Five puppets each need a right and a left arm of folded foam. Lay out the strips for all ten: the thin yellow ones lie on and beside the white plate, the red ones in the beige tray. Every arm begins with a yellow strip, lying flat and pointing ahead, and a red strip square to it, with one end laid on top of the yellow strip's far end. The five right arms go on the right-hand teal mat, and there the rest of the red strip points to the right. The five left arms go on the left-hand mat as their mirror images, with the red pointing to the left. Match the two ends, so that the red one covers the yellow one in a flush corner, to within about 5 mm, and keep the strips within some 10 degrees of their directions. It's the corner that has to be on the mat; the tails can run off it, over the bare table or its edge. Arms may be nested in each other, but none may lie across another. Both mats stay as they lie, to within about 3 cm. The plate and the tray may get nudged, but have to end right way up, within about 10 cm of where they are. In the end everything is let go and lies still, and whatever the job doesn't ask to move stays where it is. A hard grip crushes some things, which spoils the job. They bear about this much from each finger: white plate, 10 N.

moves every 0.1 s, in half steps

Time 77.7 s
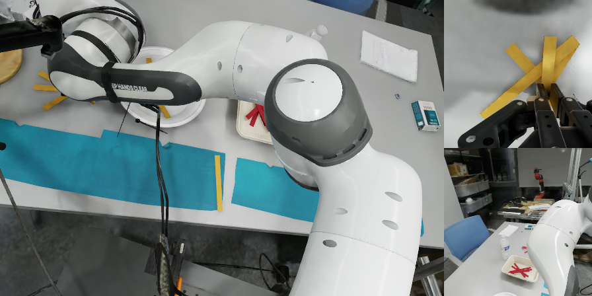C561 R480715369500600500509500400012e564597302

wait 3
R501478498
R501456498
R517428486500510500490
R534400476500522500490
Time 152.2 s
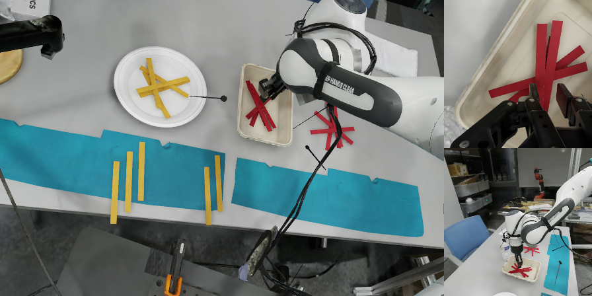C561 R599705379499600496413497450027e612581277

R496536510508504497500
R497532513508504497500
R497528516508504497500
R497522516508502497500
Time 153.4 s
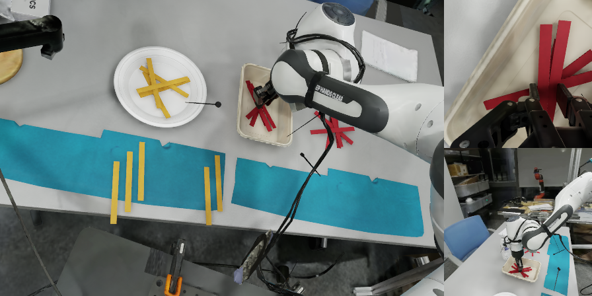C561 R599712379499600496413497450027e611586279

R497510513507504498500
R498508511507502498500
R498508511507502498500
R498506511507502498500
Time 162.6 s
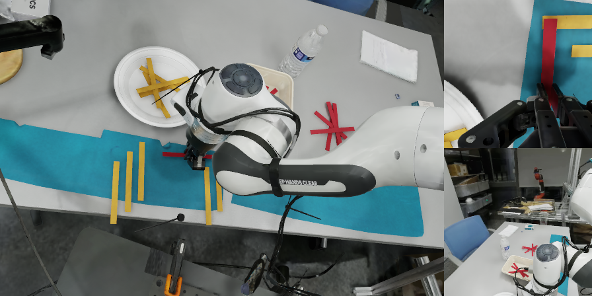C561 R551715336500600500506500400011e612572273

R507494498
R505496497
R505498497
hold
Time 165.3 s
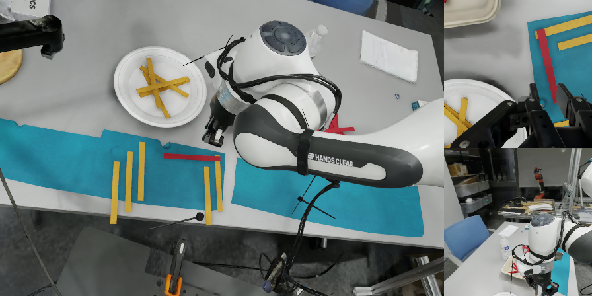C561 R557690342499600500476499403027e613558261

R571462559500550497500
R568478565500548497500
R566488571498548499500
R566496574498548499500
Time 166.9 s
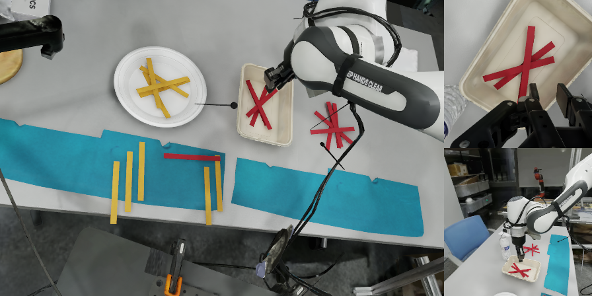C561 R595685375500600501413500450027e613567269

R523510541498520499500
R517510536497516500500
R514508533497514500500
R510508528498512499500
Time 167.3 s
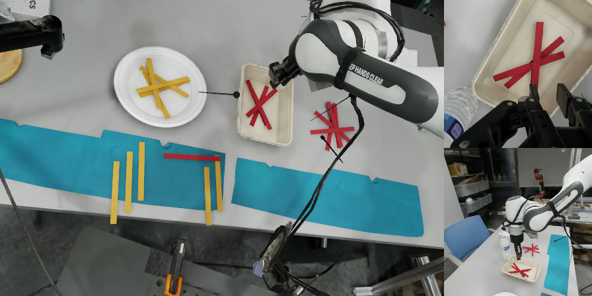C561 R598685379499600501410500455027e613569270

R510508528498510499500
R512510526498508499500
R512510526498508499500
R509510524498506499500
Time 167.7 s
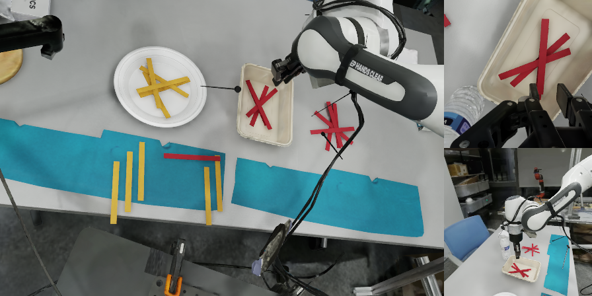C561 R600685380499600501410500457027e613570271

R505510518497506500500
R501508514
R499508513
R499508513
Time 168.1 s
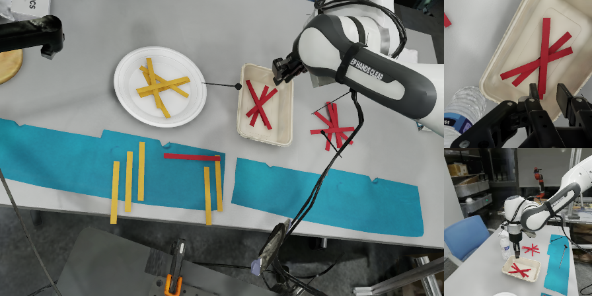C561 R601686381499600501409499458027e613571272

R499508513
R499506510
R499504507
R502502504
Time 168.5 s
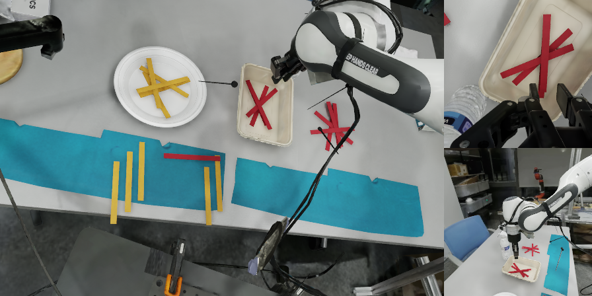C561 R600686383499600500409499459027e611572274

hold
hold
hold
hold
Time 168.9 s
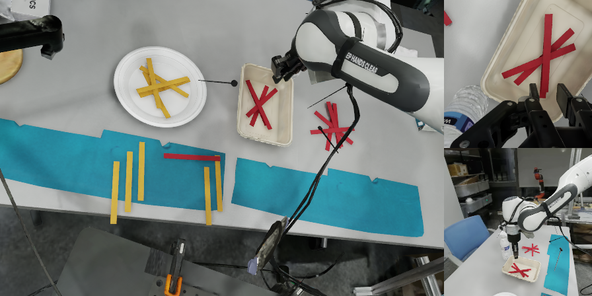C561 R601687383500600500409499460027e611572274

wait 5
R500510484
R499522470
R501540453
R503552444
R505562446
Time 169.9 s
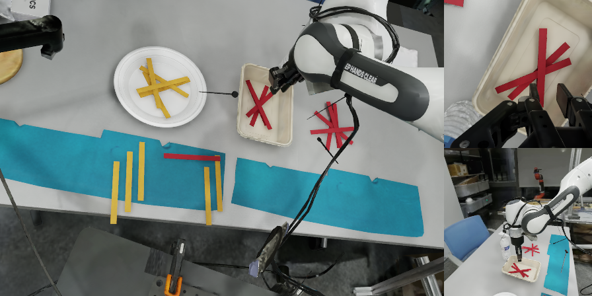C561 R601692377498600497409497459027e612572273

R504568450505500497500
R500570463508500497500
R497568476508500497500
R495554488507500498500
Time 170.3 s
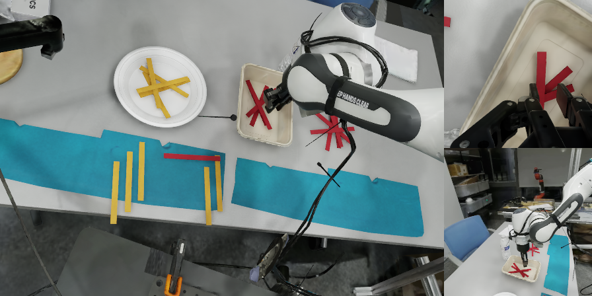C561 R602703370499600496409498459027e615575271

R496546499507500498500
R496538507507500498500
R498532511508500497500
R498528514508500497500
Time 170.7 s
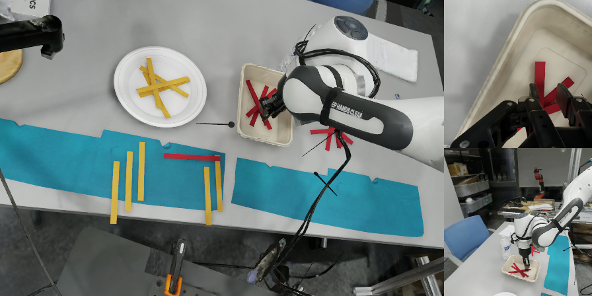C561 R601708368498600496409497459027e616578271

R498526517508500497500
R499520520508500497500
R500520521508500497500
R500520521508502497500
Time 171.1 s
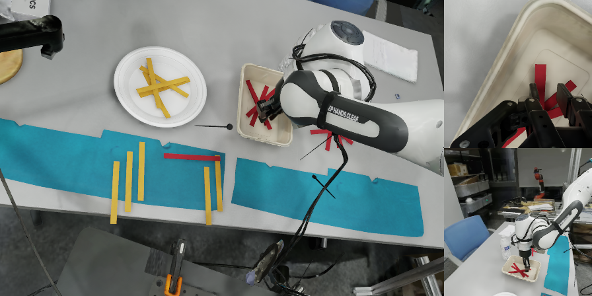C561 R601711368498600496409497459027e616579272

R501516520507502495500
R500514518507500495500
R500512518507500495500
R500510518508500497500
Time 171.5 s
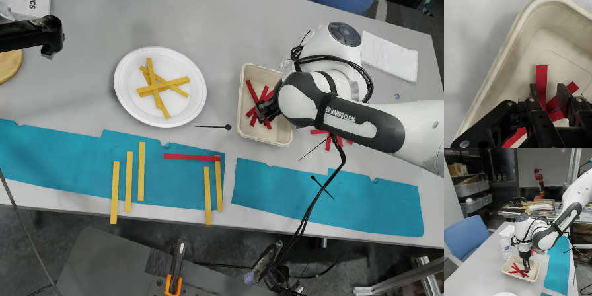C561 R601712368498600496409497460027e616580273

R500510518508500497500
R503508518508500497500
R501508517507500495500
R501506517507500495500
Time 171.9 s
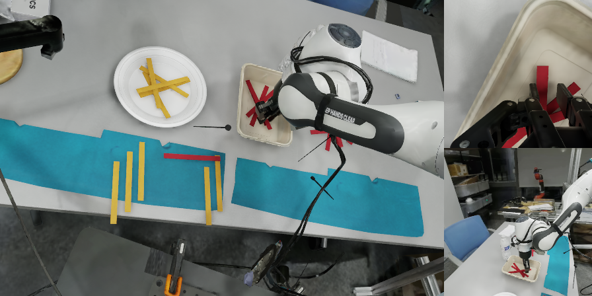C561 R601713368499600497409497460027e616581273

R500506518507500495500
R498504514505500497500
R499504510
R500502506
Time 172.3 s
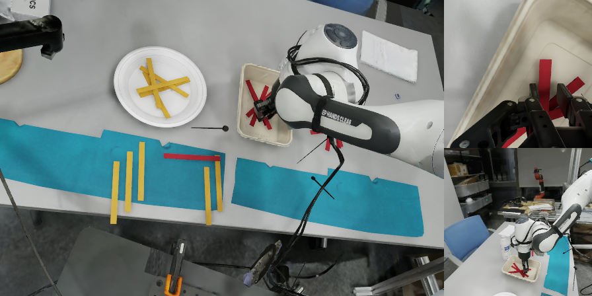C561 R601714370500600499409500459027e615581274

hold
hold
hold
hold
hold
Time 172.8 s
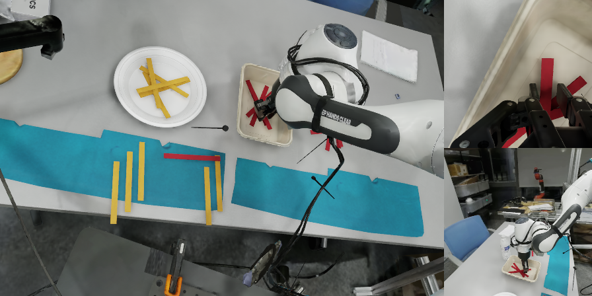C561 R601714370500600500409500460027e615581274

R500500500500500500473
R500502500500500500473
R500502500500500500476
R500502500500500500486
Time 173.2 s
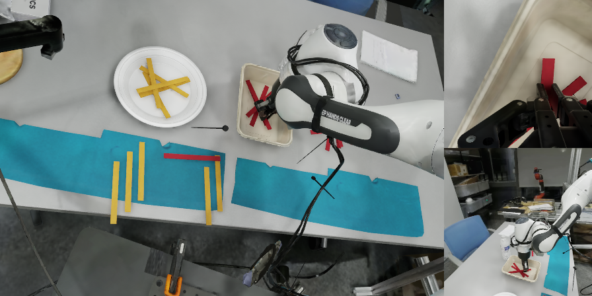C561 R601714370500600500409500460012e615581274

R500500500500500500489
R500500500500500500489
R500500500500500500489
hold
R500480500
R500460500
R498420499
R497382495
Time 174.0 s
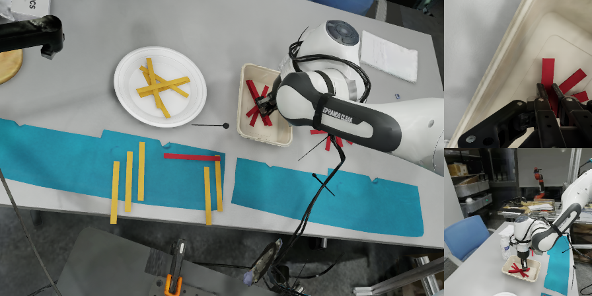C561 R601710373500600502409501460012e615580273

R481380467497486500490
R462392435493470499490
R444426409490458499490
R434456397490452499490
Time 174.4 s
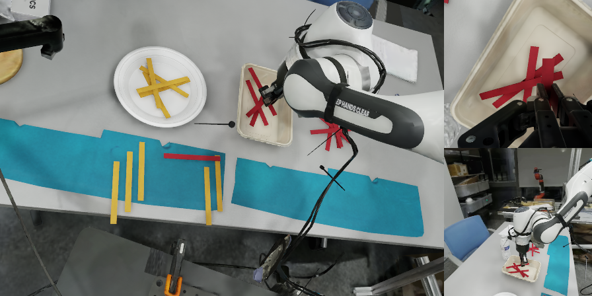C561 R595697370500600503414502449012e615571269

R433474394490450499490
R437480399493448499490
R438482406496448499490
R439480412498448499490
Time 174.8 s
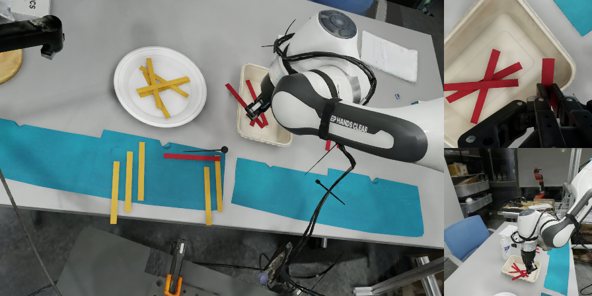C561 R585697359499600500428499430012e615566265

R439480415500448497490
R440478416500448497490
R442478417500448497490
R444478419500448497490
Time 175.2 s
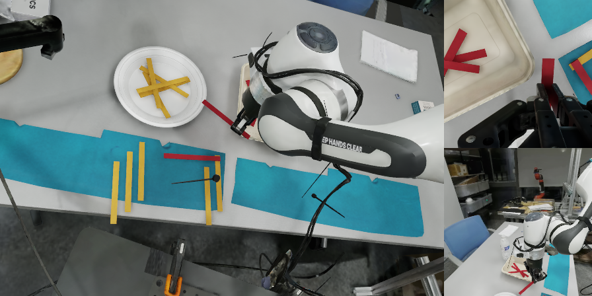C561 R574697349499600499447499415012e615563263

R444478419500446497490
R444478422501446498490
R444482422501448498490
R445488423501448498490
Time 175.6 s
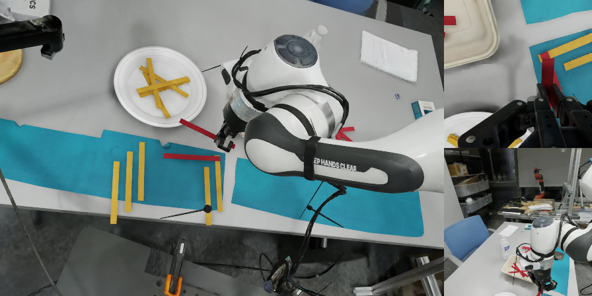C561 R563697340499600499470499405012e614560261

R451506428503448497490
R456520432503448497490
R467538447501452498490
R476548461500456497490
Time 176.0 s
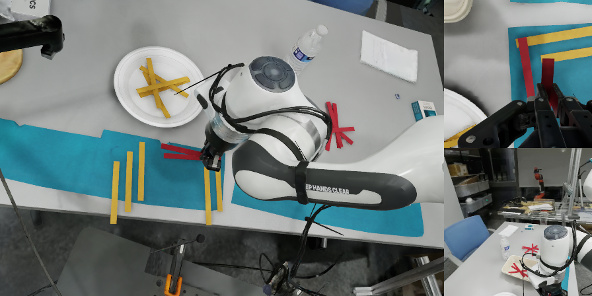C561 R557701331500600500493500400012e614560262

R484546476500466500490
R488542487500476500490
R493538496500484503490
R495532503500490503490
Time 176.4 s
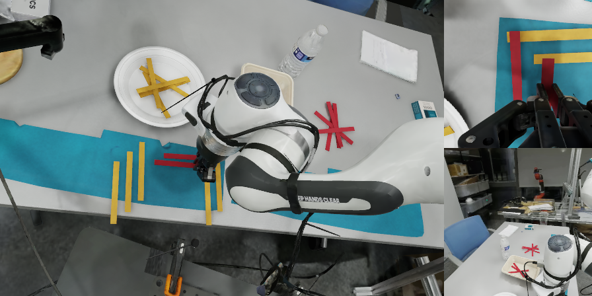C561 R555708328501600499503499400012e614564265

R496528507500492503490
R496524507502494501490
R496516507502494501490
R496514505
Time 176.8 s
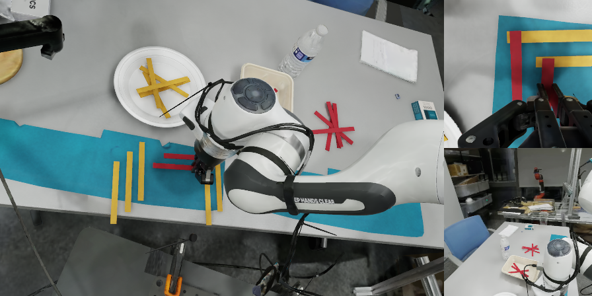C561 R555712328501600499505499400012e614567267

R498514506
R498516506
R498512506
R496506505
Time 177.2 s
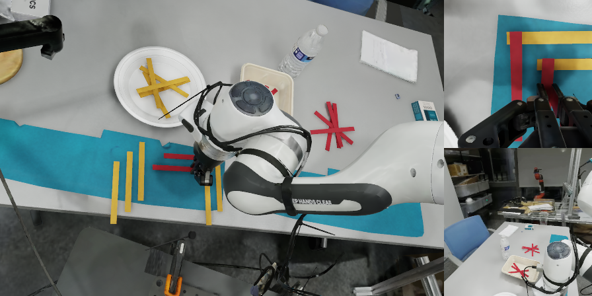C561 R555714328501600499505499400012e614569268

R495502506
R496498505
R498496506
R498496506
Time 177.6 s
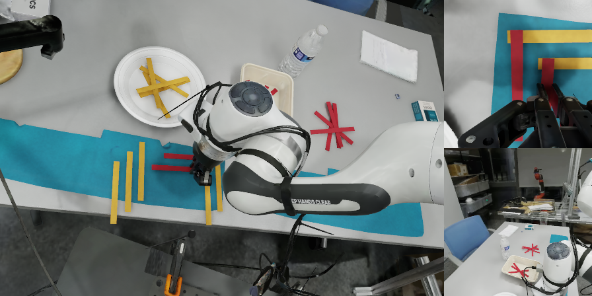C561 R555715328500600499506499400012e615569268

R499496504
hold
hold
hold
hold
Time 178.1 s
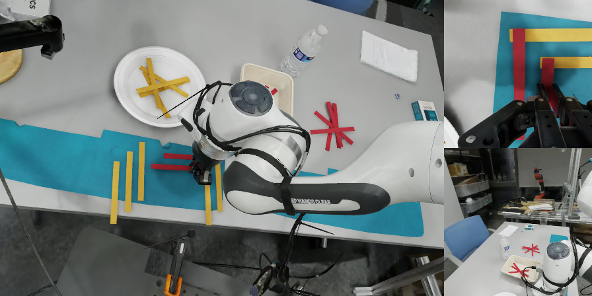C561 R554715328500600500506500400012e614569268

R501498498500500500514
R501498498500500500510
R501498498500500500510
hold
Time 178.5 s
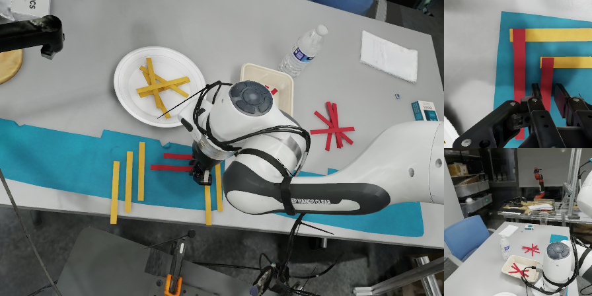C561 R554715328500600500506500400023e614569268

R501476498
R501456498
R503430500500514500500
R507412492498528499500
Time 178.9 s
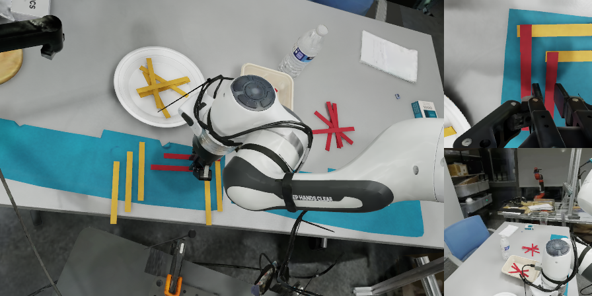C561 R553710331499600501503501400021e614567267

R513408488497542497506
R519414485495550496506
R525422487495554496500
R529428491494556495500
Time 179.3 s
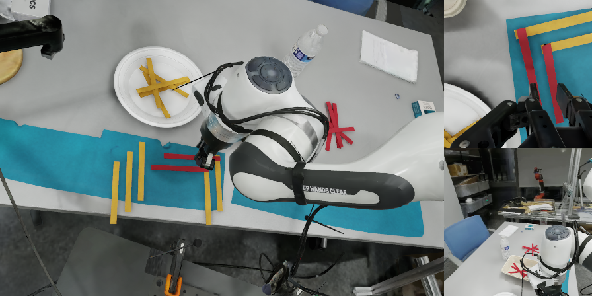C561 R554698333498600502480502402027e612558262

R537436498493556496500
R541440504493558496500
R548450512493558496500
R551458518493558496500
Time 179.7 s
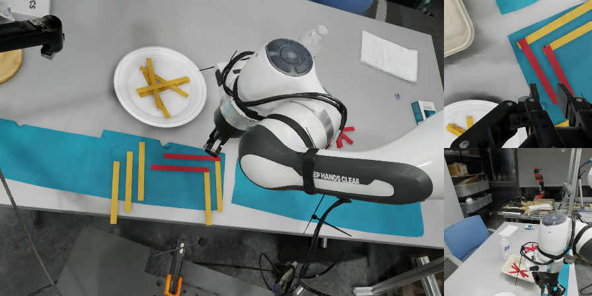C561 R559690336498600502453501412027e611552258

R554468526493558496500
R556476530494558498500
R555482535494558498500
R556488536494558498500
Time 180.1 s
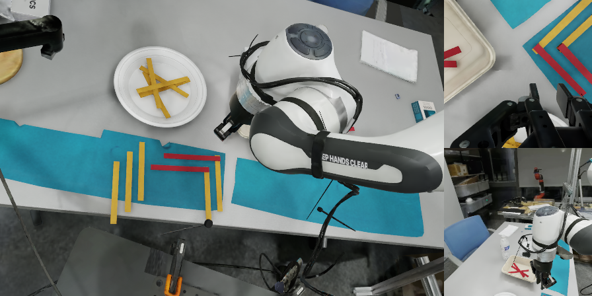C561 R565687343499600503430501428027e610551257

R558496534493558499500
R556500536491558498500
R553502536491558498500
R548504539490558499500
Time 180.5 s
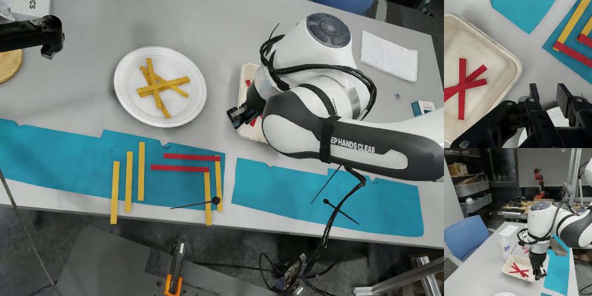C561 R574686349500600504413502451027e610552258

R545506539492558501500
R545508539492558501500
R545510539490558502500
R545512539490558502500
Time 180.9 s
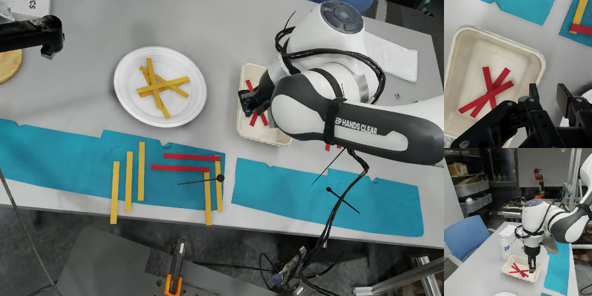C561 R581685357501600504403502477027e609553260

R545512539492558503500
R542514540490560505500
R542514537490560505500
R544516538489558504500
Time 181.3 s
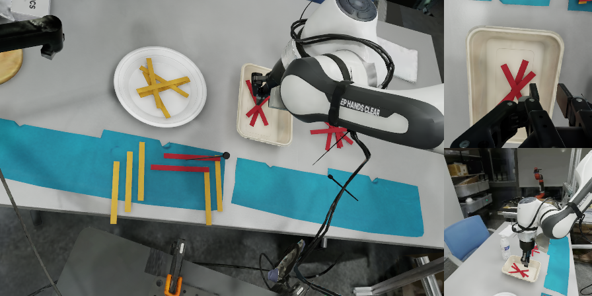C561 R589684364501600504400501505027e609555263

R542516537489558504500
R542516537490558505500
R542518537490558505500
R542518537490558505500
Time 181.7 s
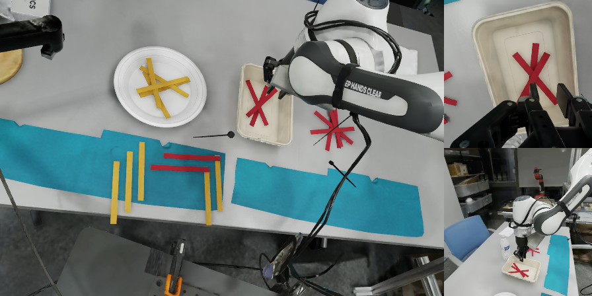C561 R596684372502600505405500533027e608558267

R543520535489560506500
R538520533489556506500
R527520521488542505500
R522522514488534505500
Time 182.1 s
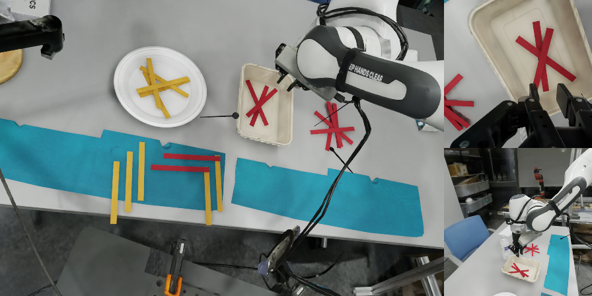C561 R602684378502600505416499554027e608561271

R518522510488528505500
R518522507489524506500
R516522503489522506500
R514522499489518506500
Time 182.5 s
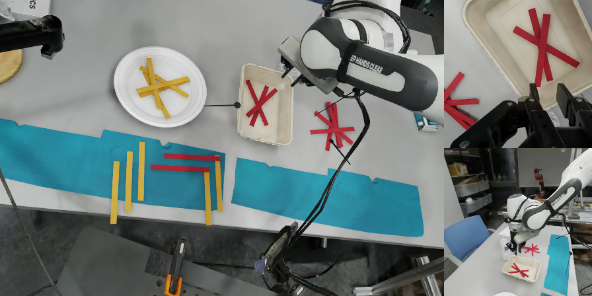C561 R606684382502600505422498563027e607564273

R507522492488514505500
R505522491488510505500
R504522493488508505500
R507522492488508505500
